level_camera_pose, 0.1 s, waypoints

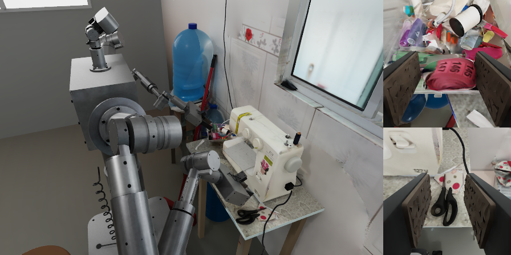R 192 644 547, 68 68 28, 38 0 -93, 28. L 100 732 1097, 77 64 -1, 2 -3 -100, 46. Camera 821, 0 56 83, 100 0 0
R548661387568568528538500407028 L525683524577564499502497400046

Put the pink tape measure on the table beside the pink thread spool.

R548661387568568528538500407027 L524682524577564500502498400041
